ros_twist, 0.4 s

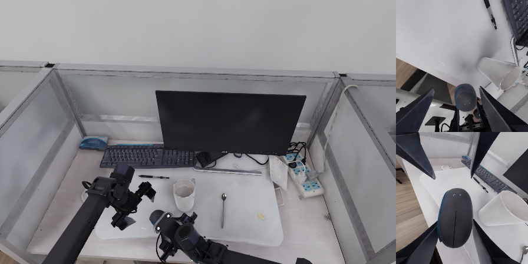R 254 142 161, 57 65 -51, 82 -52 25, 58. L 290 238 192, 25 -25 -94, 73 -59 35, 87. Camera -114 0 1009, 70 7 -71, 11 -99 0

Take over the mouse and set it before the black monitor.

right_twist: {linear: {x: 0.028, y: -0.144, z: -0.030}, angular: {x: 0.08, y: 0.11, z: -0.13}}
right_gripper: {position: 0.017}
left_twist: {linear: {x: 0.025, y: -0.020, z: -0.031}, angular: {x: 0.00, y: -0.47, z: -0.43}}
left_gripper: {position: 0.088}
